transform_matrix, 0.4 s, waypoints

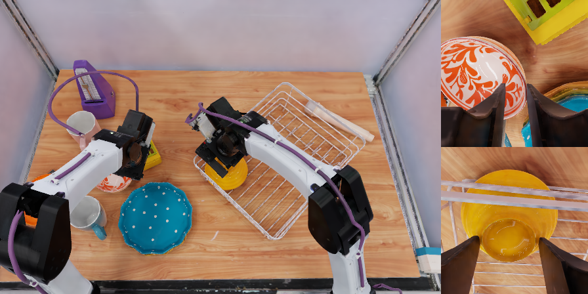R 368 -22 82, 23 24 -94, 77 -64 3, 69. L 340 250 63, 32 18 -93, -17 -95 -24, 24. Camera -14 13 891, 47 -2 -88, 0 -100 2
right matrix: 0.596 0.769 0.233 0.368 0.730 -0.639 0.241 -0.022 0.334 0.026 -0.942 0.082; gripper: 0.069
left matrix: 0.933 -0.168 0.319 0.340 -0.234 -0.955 0.182 0.250 0.274 -0.245 -0.930 0.063; gripper: 0.024

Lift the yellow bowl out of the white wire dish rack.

right matrix: 0.588 0.773 0.238 0.370 0.723 -0.634 0.274 -0.017 0.363 0.011 -0.932 0.082; gripper: 0.017
left matrix: 0.938 -0.177 0.298 0.336 -0.235 -0.956 0.173 0.248 0.255 -0.232 -0.939 0.055; gripper: 0.026
